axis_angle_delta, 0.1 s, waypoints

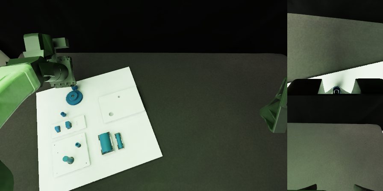R 336 -252 232, 73 -1 -68, -1 -100 1, 74. L 529 319 43, 57 7 -82, 13 -99 0, 12. Camera 201 32 567, 47 3 -88, 1 -100 -2

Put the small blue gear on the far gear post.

right position: 0.0 0.0 0.0; rotation: 0.10 0.95 -0.30 0.1
left position: -0.3 0.0 -0.3; rotation: 0.12 -0.99 0.00 7.8; gripper: 0.0
